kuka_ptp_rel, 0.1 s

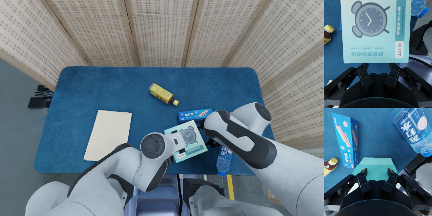R joints 5 -17 -8 -167 28 141 -5, 305 -208 127, -9 33 -94, -91 -41 -5, 67. L joints -27 -14 -31 -169 -36 164 -3, 231 -35 123, 7 -17 -98, -91 -41 1, 66. Camera 163 -1 857, 36 1 -93, 6 -100 1

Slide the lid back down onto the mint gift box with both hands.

R: PTP_REL {A1 0.05, A2 0.33, A3 0.01, A4 0.12, A5 0.04, A6 0.07, A7 -0.03}
L: PTP_REL {A1 -0.05, A2 0.23, A3 0.14, A4 0.07, A5 -0.15, A6 0.07, A7 0.22}
L: GRIP(66.6)
